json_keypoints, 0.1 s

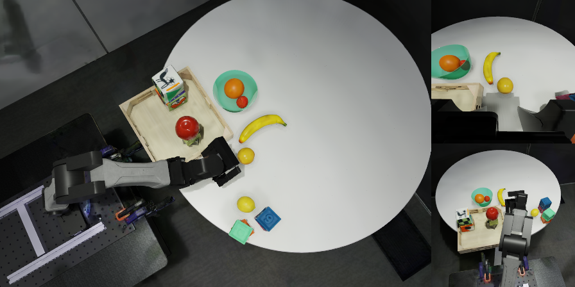R 511 -133 75, 78 3 -62, 3 -100 -1, 73. Camera 394 -290 1123, 11 21 -97, 87 -49 -1
{"arm": {"points": [417.2, -136.0, 149.8, 509.6, -86.3, 75.3, 512.2, -179.6, 74.7]}}

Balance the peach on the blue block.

{"arm": {"points": [428.7, -143.3, 146.1, 523.7, -92.1, 75.6, 527.8, -186.0, 75.7]}}
